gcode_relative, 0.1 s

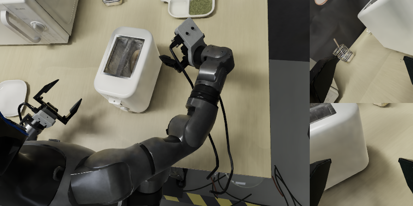R 361 -190 138, 44 79 -43, 81 -55 -18, 82. L 213 108 134, 82 -57 -3, -43 -59 -68, 82. Camera 29 -298 713, 27 22 -94, 12 -97 -20

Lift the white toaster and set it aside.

T1 G91 G1 X1.0 Y-0.4 Z-0.3 A-0.2 B0.0 C0.1 S81.8
